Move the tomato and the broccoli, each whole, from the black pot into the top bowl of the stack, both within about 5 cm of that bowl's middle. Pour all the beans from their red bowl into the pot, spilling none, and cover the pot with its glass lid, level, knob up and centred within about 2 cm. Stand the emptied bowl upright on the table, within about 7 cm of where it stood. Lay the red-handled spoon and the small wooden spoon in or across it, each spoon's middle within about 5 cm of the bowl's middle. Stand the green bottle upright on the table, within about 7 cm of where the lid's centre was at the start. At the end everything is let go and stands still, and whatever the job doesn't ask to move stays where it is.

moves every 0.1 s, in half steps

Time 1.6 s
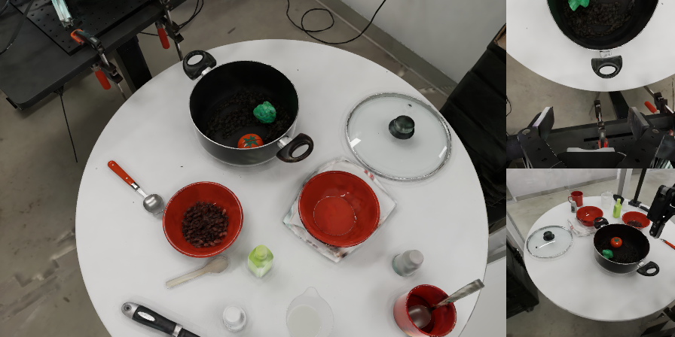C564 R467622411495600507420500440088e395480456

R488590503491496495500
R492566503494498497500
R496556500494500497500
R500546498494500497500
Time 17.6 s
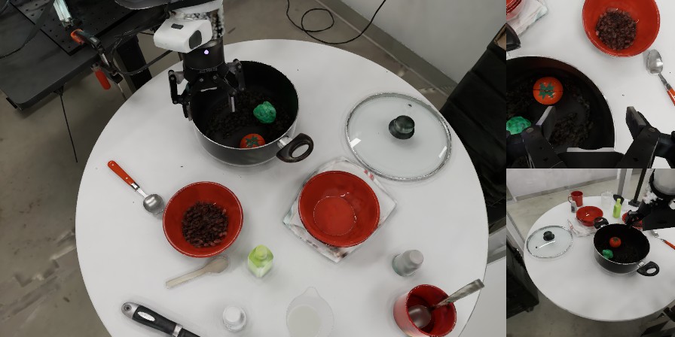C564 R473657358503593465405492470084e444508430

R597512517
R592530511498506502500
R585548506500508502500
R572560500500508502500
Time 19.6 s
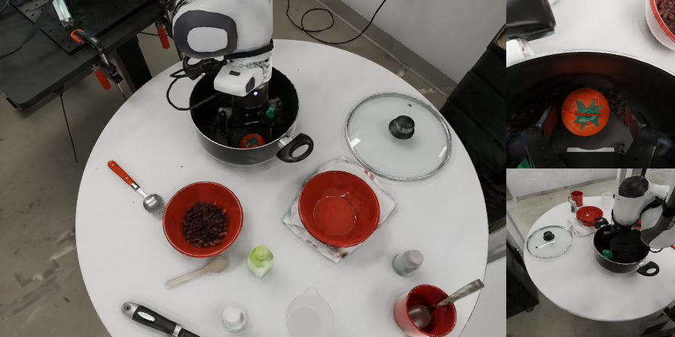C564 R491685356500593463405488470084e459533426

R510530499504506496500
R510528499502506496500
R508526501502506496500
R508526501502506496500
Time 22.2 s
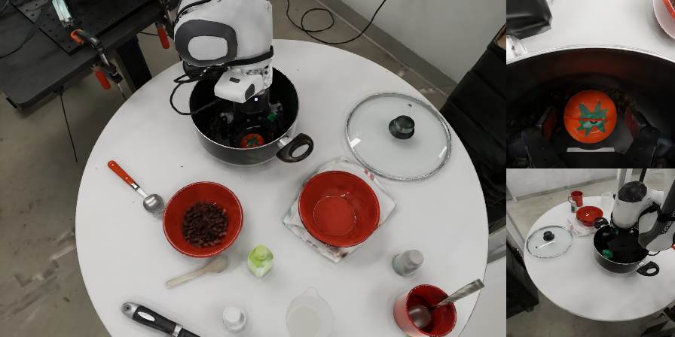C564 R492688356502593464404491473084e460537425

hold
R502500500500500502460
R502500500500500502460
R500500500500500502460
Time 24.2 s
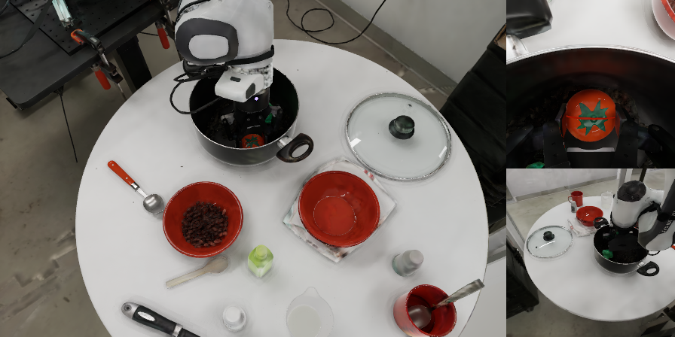C564 R492688356501593464404491473055e459535425

R502416516
R497384525
R495358527
R495344529
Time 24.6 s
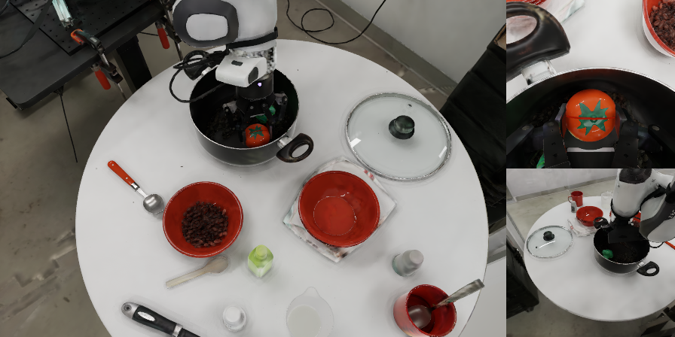C564 R495674356503593464404492472055e455525426

R517352504502498498490
R536364480503498494490
R545400458505498491490
R548430442505498491490
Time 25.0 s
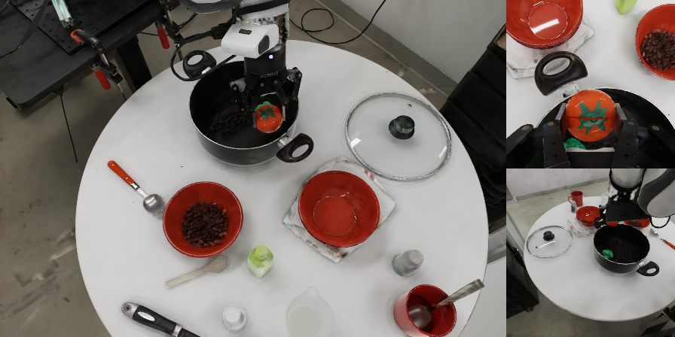C564 R501655353507593464404496471055e445512425

R553456433505498491490
R544478449503498494490
R552490450503498494490
R560496447503498494490
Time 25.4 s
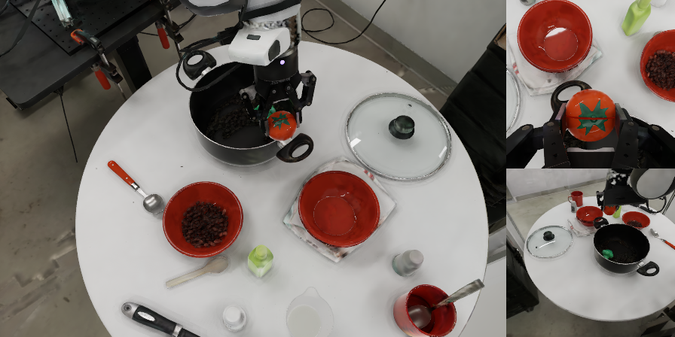C564 R507649344512593466405501470055e440511418

R569500438503498494490
R558506445503500494490
R560520441503500494490
R563534438503498494490
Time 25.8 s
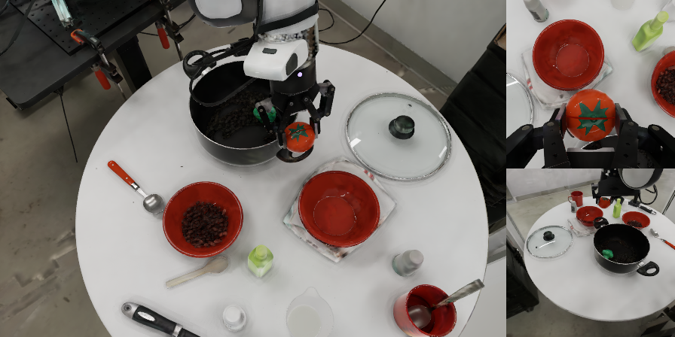C564 R515647336516593468405505469055e439515412

R572542431503498492490
R562540442503498494490
R562550442503498492490
R564558442503498492490
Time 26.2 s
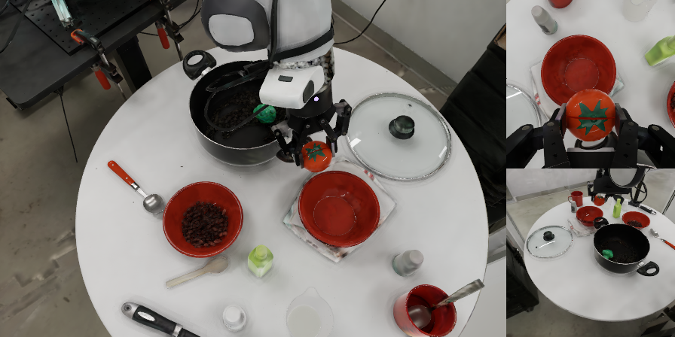C564 R523650327520593469406510468055e440523405

R569566438503498492490
R560560447503500492490
R560566447503500492490
R562572446503498492490
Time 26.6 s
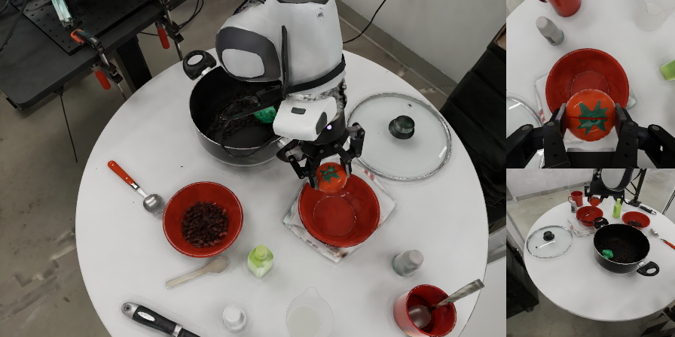C564 R530656319525592470407514467055e441535399

R566578444503498492490
R557570453501498492490
R548580462501500494490
R539584473
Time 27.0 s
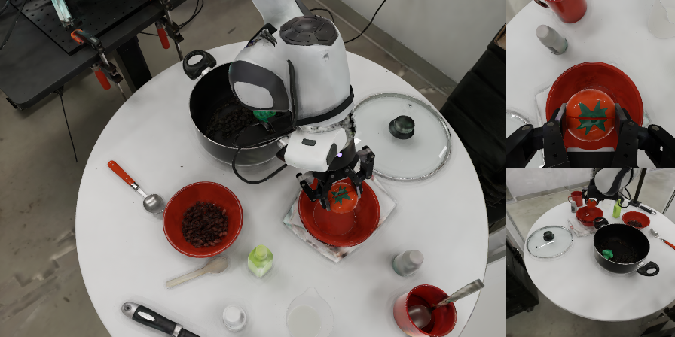C564 R535664313528592472408518466055e441548395

R536582482502500496490
R533576486
R529566489
R521556493
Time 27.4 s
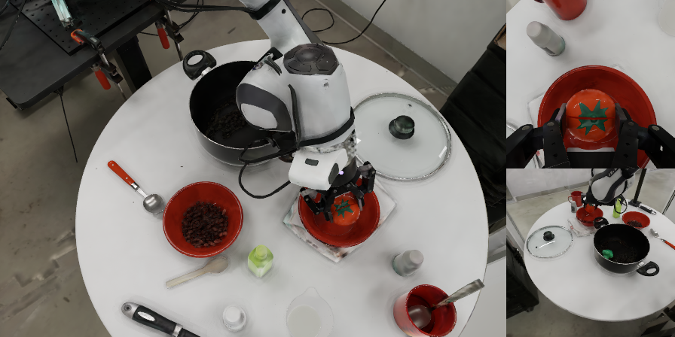C564 R538672310529591472408520467055e442559395

R518550498
R514544502
R515542506
R513540509
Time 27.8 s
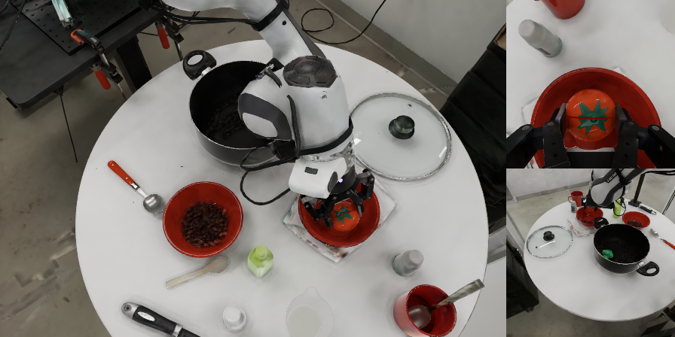C564 R538676309530591472408520467055e442565395

R513540511
R513538511
R513532511
R514526513
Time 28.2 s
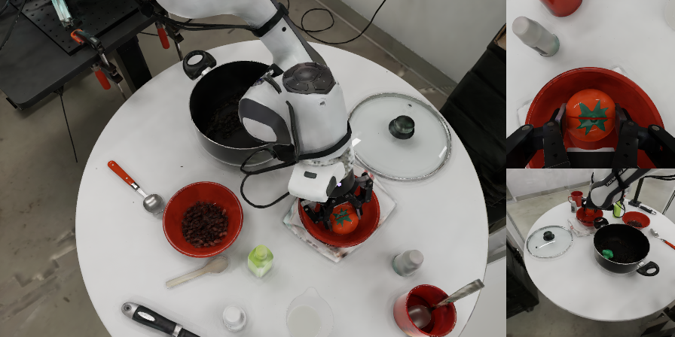C564 R538679309530591472408520467055e442568395

R512522513
R512520515
R512520515
R512520517
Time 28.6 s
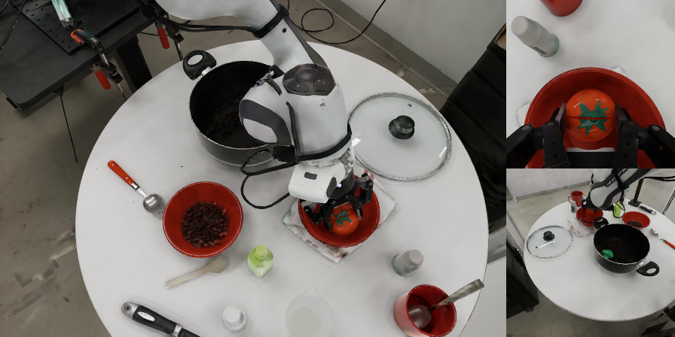C564 R539679309530591472408520467055e442569395

R512518515
R509512509
R502506502
R498500496
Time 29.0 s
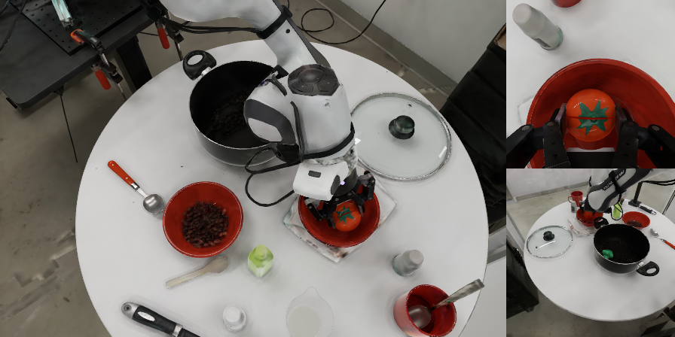C564 R540682311530591473408520466055e443571396

R495498495
R495496495
hold
hold
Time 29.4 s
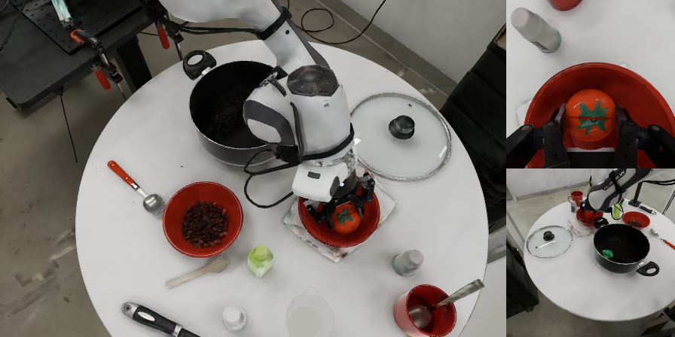C564 R540681310530591472408520466055e443572396

hold
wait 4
R498500502500500500514
R498500502500500500512
R498500502500500500512
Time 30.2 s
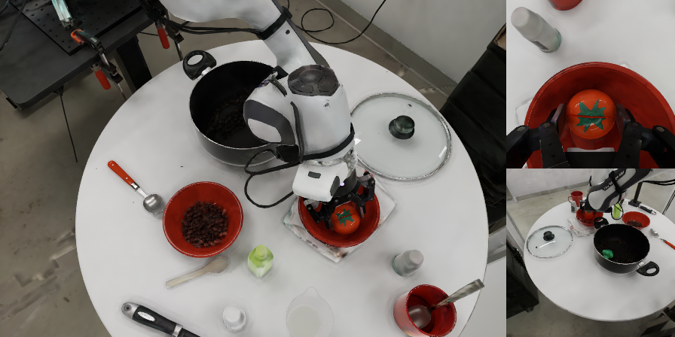C564 R540681310530591472408520466065e443572397

R498500502500500500506
hold
hold
hold
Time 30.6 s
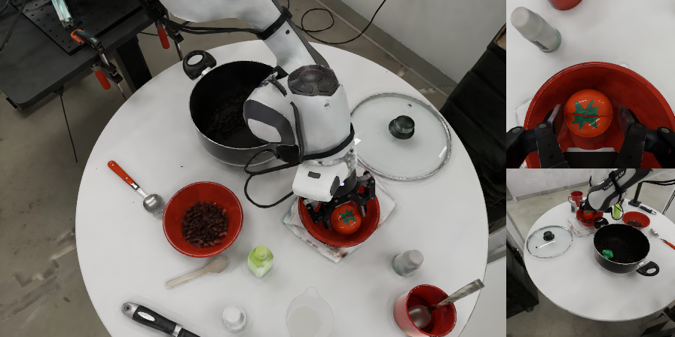C564 R540682310530591472408520466067e443572396

hold
hold
hold
hold
hold
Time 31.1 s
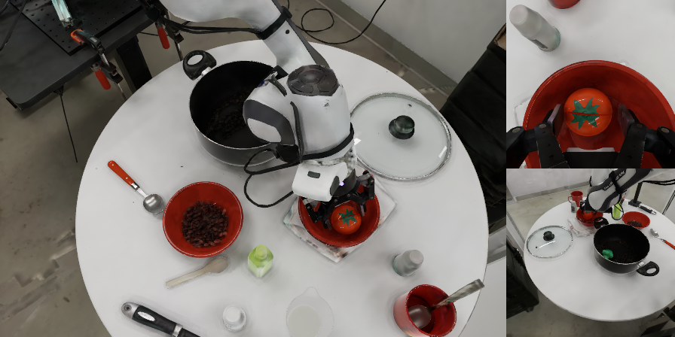C564 R540682310529591472408519466067e443571396

hold
hold
hold
hold
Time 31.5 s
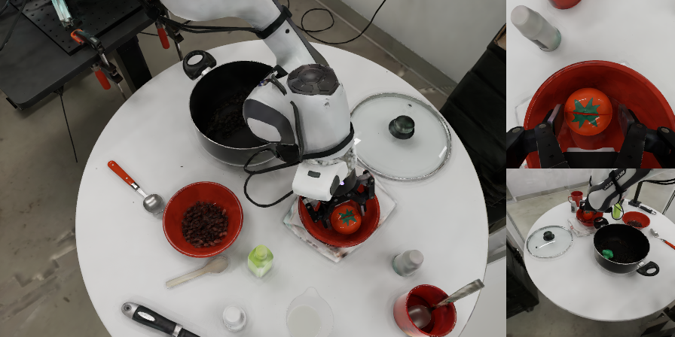C564 R540681310530591472408519466067e443571396

hold
R500478500
R500458500
R491424509504508500500
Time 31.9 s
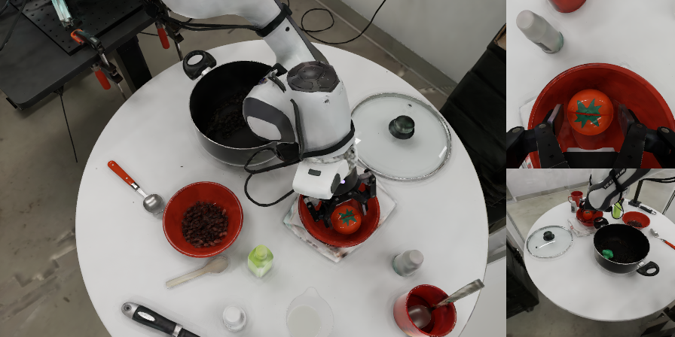C564 R540679310530591471408520466067e443568396

R478398519508514501500
R458404539516526502500
R440418557524534501500
R428442573529540503500
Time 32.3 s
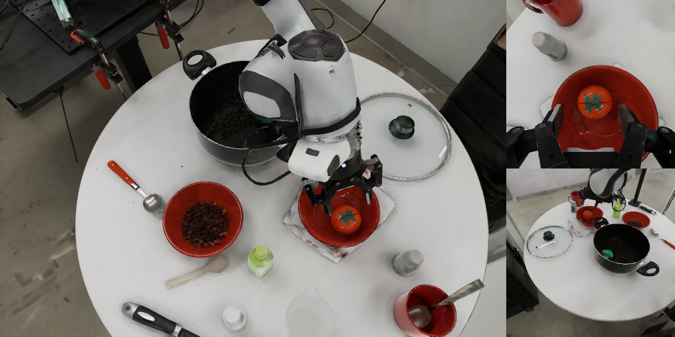C564 R537666313528592473405523480067e443552396

R421460582530542502500
R419470586532544502500
R422472588532544502500
R425474585530544502500
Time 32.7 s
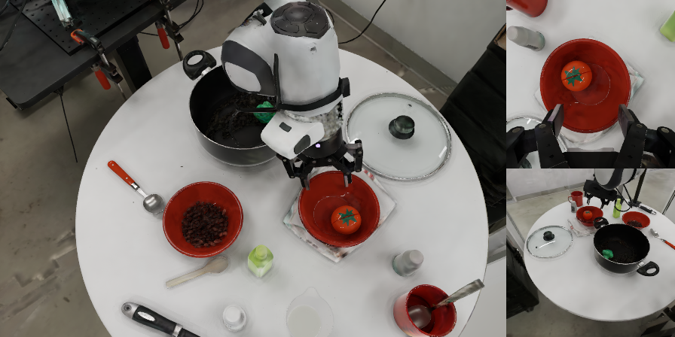C564 R527662322524595480403525505067e440536398

R427472585530544502500
R427474585530544502500
R429476585530542502500
R431478585532542500500
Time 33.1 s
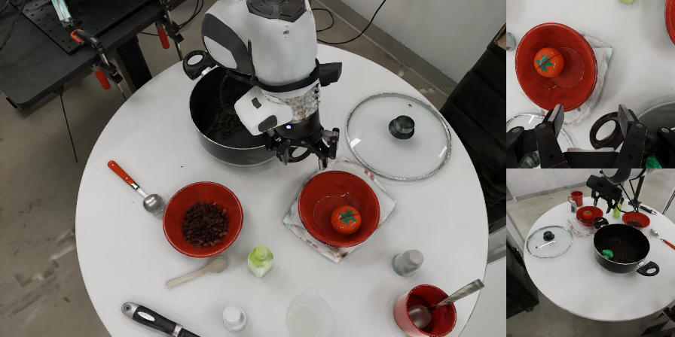C564 R516659332520597488408523531067e437526401

R435478584532542500500
R443480583530540499500
R453480576528534499500
R466480568524528499500
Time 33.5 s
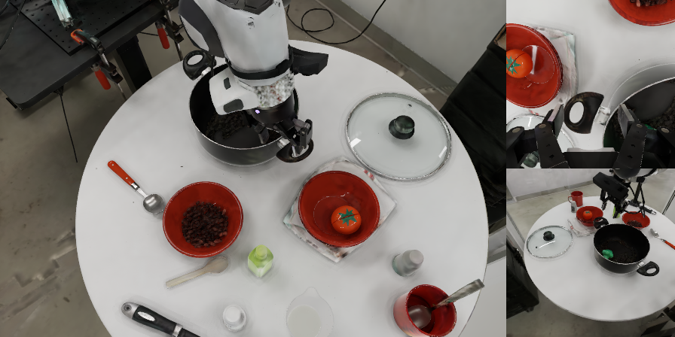C564 R506658341518598496416518552067e433518403

R484482550518518498500
R491484541516514498500
R496486537514512498500
R500488534514512498500
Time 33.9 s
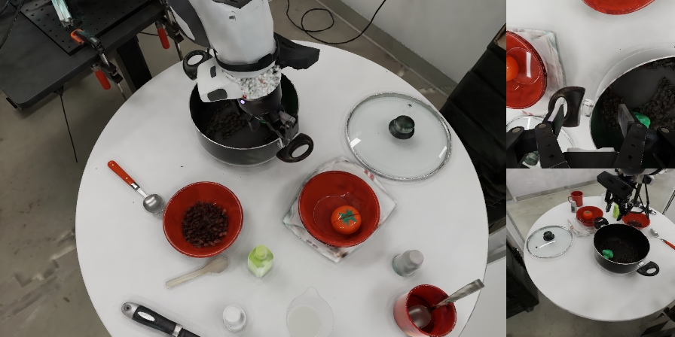C564 R501657346518598500422515561067e430514405

R502488532514510498500
R505488530512508497500
R505486526512508497500
R507486525512508497500
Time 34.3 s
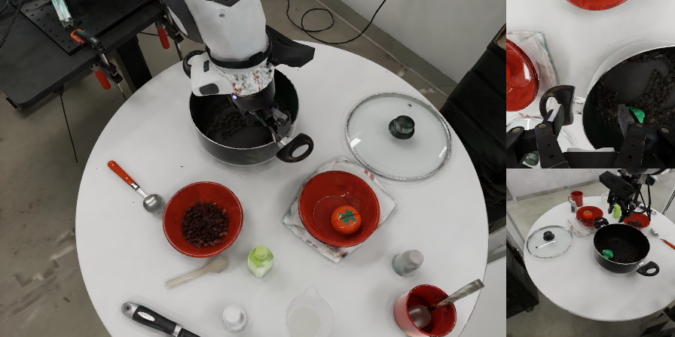C564 R498657349518598502426512566067e429512405

R509486523512506497500
R514488518510504497500
R518488516508500497500
R521490512506500497500
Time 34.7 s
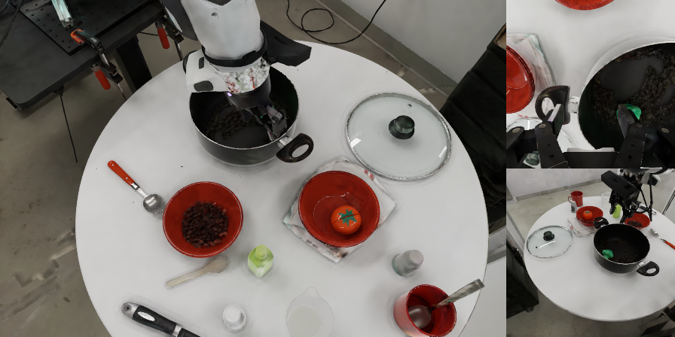C564 R497656350518598503428511568067e428511405

R523490511506498497500
R523490509506498497500
R523490509506498497500
R521492506506498497500
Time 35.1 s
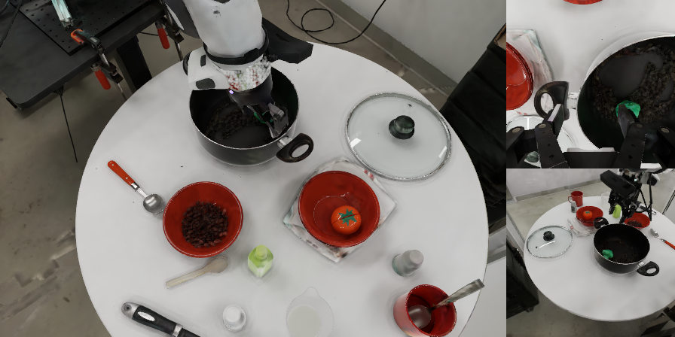C564 R498656352519598505427511568067e428511405

R516494500
R511498495
R505502495
R504504496
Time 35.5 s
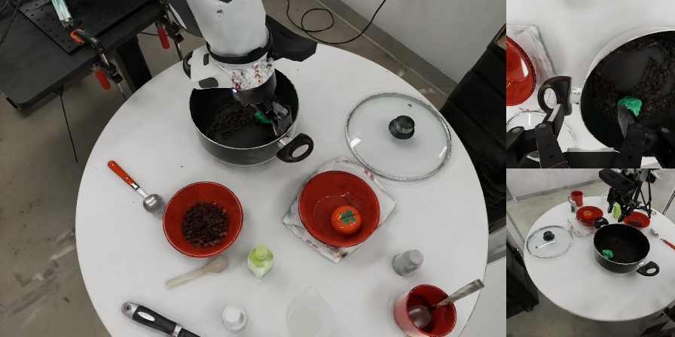C564 R500654352519598506428510568067e427511405

R502506498
R502508500
R502508500
R502506500
R502506498
R502504498
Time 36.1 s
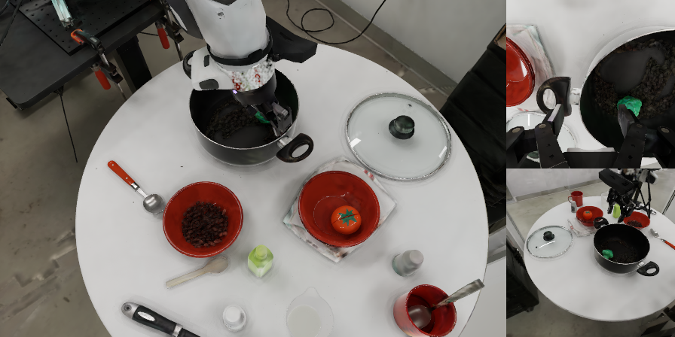C564 R500655352519598506428510568067e427511405

hold
hold
hold
hold
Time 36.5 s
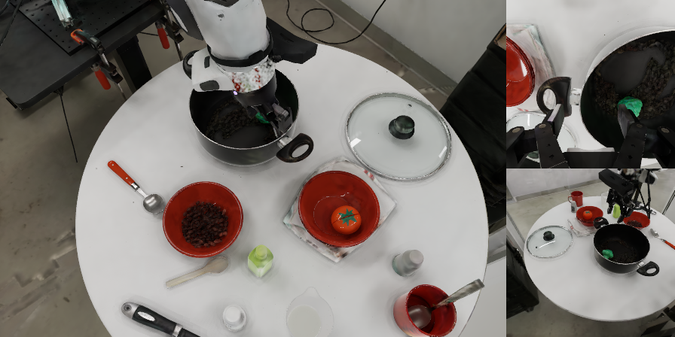C564 R500655352519598507427510568067e428511405

R499502524498500500508
R496504551498500500508
R493506579498500500506
R490506600
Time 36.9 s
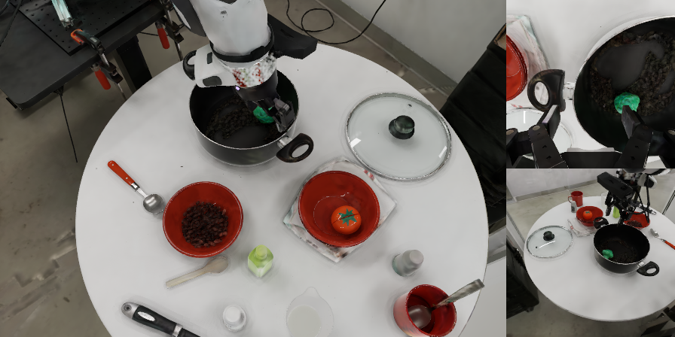C564 R501657357520598508427510567075e428511406

R485502609
R481492583
R479500577
R479510575496506500500
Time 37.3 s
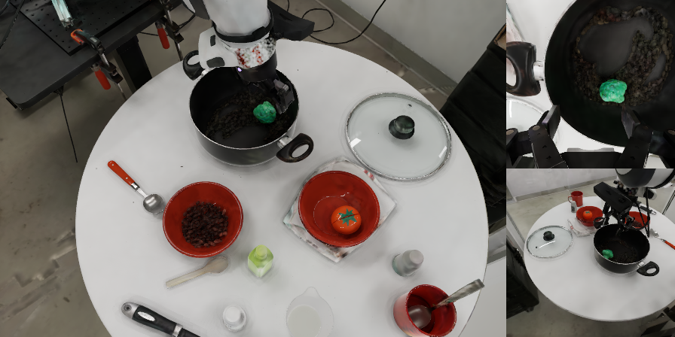C564 R501660370520598508426510566075e430510408

R479522579496506500500
R486546566496504502500
R492564549
R498576532
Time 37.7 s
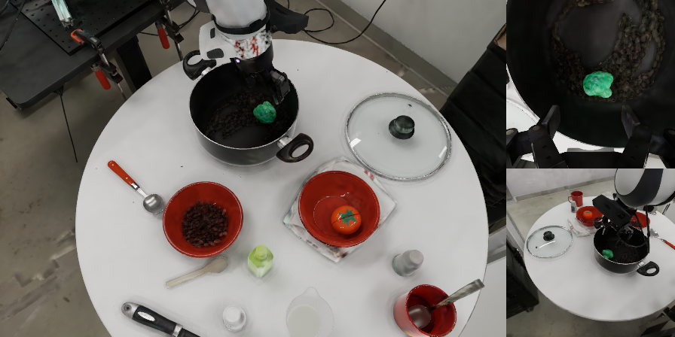C564 R500667379520598508426510566075e433512409

R500584516496506500500
R502580504496506500500
R505572495496506500500
R509560493
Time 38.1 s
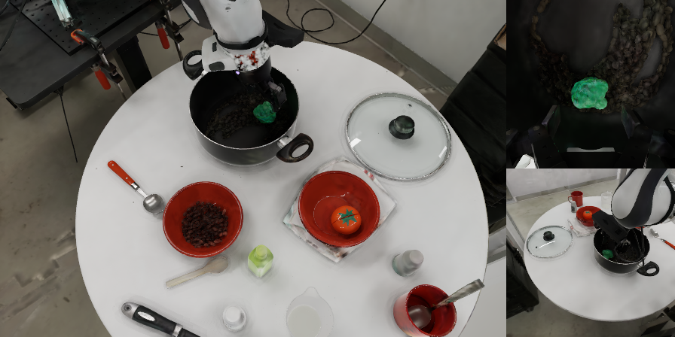C564 R499678382519598508426509567075e437520405

R509546493
R509538493
R507530493
R505526493
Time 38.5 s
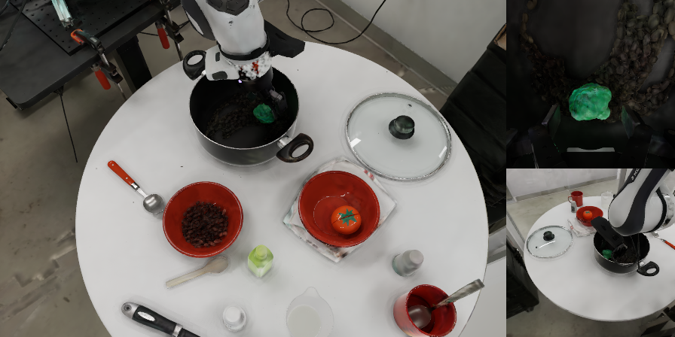C564 R500683382520598508427509568075e439525403

R503522494
R503522494
R503522494
R501518494
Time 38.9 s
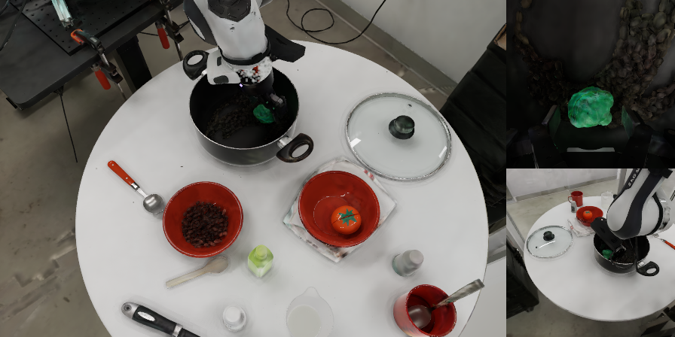C564 R501686382520598508427509568075e440527403

R501514494
R501508494
R499504494
R499502494
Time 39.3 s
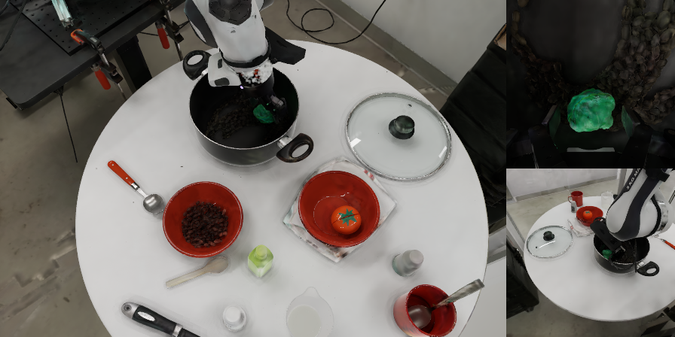C564 R501687382520598508427509568075e441529402

R499502494
R500500498
hold
hold
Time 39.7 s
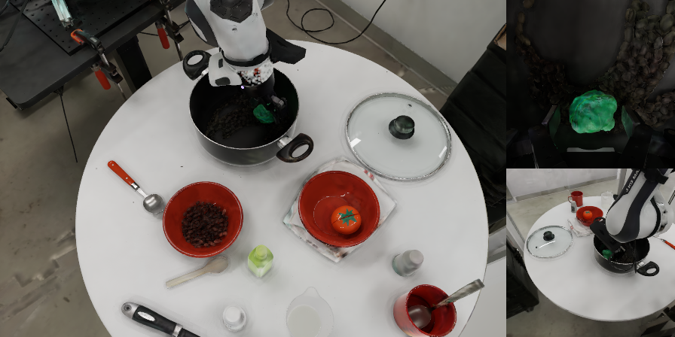C564 R501688381519598506427511567075e442529403

hold
hold
R496500500500500500460
R496500500500500500460
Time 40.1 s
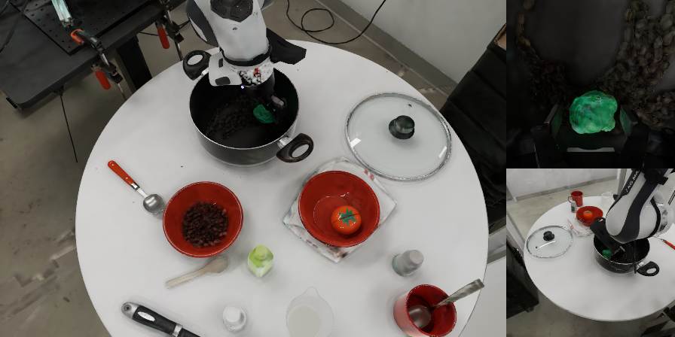C564 R501688381519598505427511568067e442529404

R498500502500500500460
R498500502502500500460
R498500502502500500460
R498500502502500500460
